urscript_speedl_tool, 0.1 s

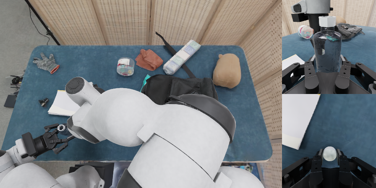R -229 796 215, 0 100 -1, 94 0 34, 29. L -342 727 100, 80 29 52, 54 0 -84, 49. Camera 841, -1 93 37, 100 1 0

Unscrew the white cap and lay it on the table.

speedl(in_tool([-0.008, 0.007, 0.052, 0.00, 0.00, 0.00]), a=5) # right
rq_move(255) # right
speedl(in_tool([-0.041, 0.015, 0.027, -0.07, 0.04, 0.00]), a=5) # left
rq_move(226) # left
